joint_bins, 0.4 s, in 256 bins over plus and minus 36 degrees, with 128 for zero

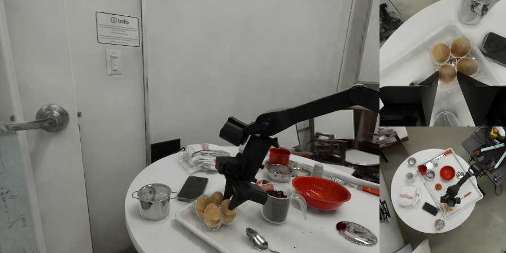R joints 19 151 124 -45 -16 -39, 521 232 69, 19 36 -91, 88 -48 -1, 34. Camera 175 659 419, 75 -61 -25, -63 -78 2

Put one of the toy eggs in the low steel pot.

128 121 133 116 128 128 83
